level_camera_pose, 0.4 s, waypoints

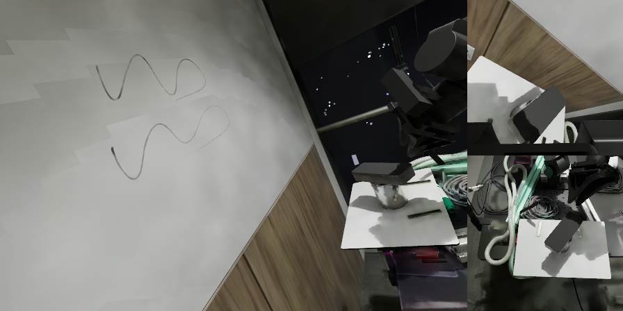R 303 224 473, -57 53 63, 28 -60 75, 30. Camera 413, -8 16 98, 90 44 0
R576556368443553563528440575030

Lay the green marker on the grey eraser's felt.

R585565365441571539471436572027
